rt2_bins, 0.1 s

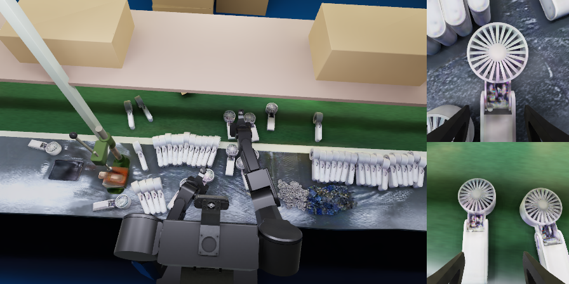R 637 -121 92, 71 7 -70, 11 -99 0, 57. L 316 57 47, 48 -24 -85, -45 -89 0, 54. Camera -92 -1 1268, 47 1 -88, 5 -100 2

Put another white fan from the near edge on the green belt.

0 128 128 128 128 128 128 107 128 128 124 128 128 128 115
